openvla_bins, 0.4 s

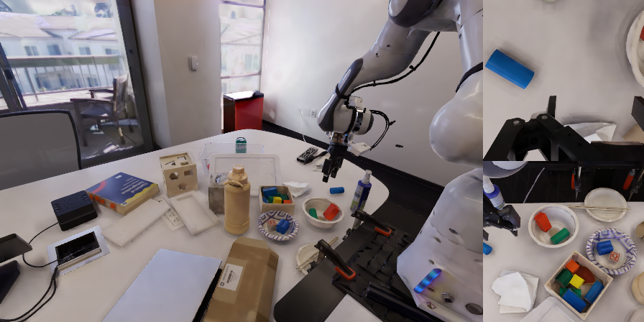R 375 78 1006, -12 93 35, -69 17 -71, 77. Camera 647, 2 -88 -48

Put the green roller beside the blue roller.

97 143 98 147 80 114 198
